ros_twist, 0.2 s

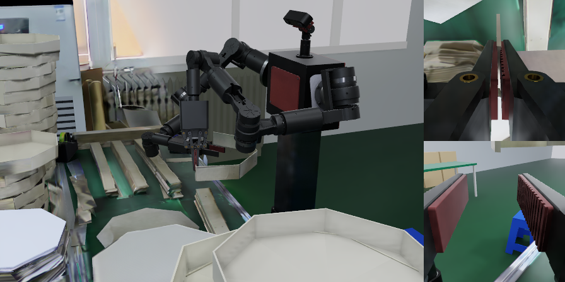R 297 -2 217, -64 77 0, 77 64 -1, 41. L 484 271 291, 9 32 -94, -97 25 -1, 2. Camera 938 1678 920, -32 -88 -34, -94 34 0

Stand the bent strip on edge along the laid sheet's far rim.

right_twist: {linear: {x: 0.008, y: -0.006, z: -0.008}, angular: {x: -0.01, y: 0.01, z: -0.03}}
right_gripper: {position: 0.042}
left_twist: {linear: {x: -0.004, y: -0.007, z: 0.000}, angular: {x: 0.00, y: 0.01, z: 0.02}}
left_gripper: {position: 0.000}
